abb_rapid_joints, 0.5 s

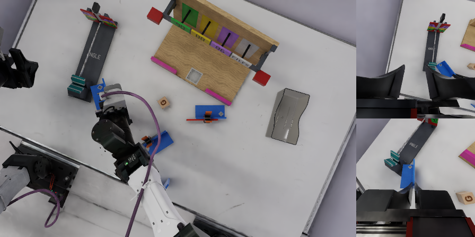R joints 63 118 73 13 13 22, 272 172 78, 57 64 -51, 64 -74 -21, 5. L joints 19 59 53 -34 5 4, 286 391 201, 75 16 -64, 22 -98 0, 62. Camera 288 -41 865, 3 1 -100, 39 -92 0
T_ROB_R: MoveAbsJ [62.8,117.5,72.9,13.0,12.9,21.7], vmax, fine, tool0;
T_ROB_R: g_MoveTo 4.9;
T_ROB_L: MoveAbsJ [19.0,59.0,52.6,-33.7,5.0,3.6], vmax, fine, tool0;
T_ROB_L: g_MoveTo 61.5;

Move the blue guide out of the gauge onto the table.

T_ROB_R: MoveAbsJ [74.2,128.2,80.7,9.6,64.1,33.5], vmax, fine, tool0;
T_ROB_R: g_MoveTo 0.0;
T_ROB_L: g_MoveTo 60.4;
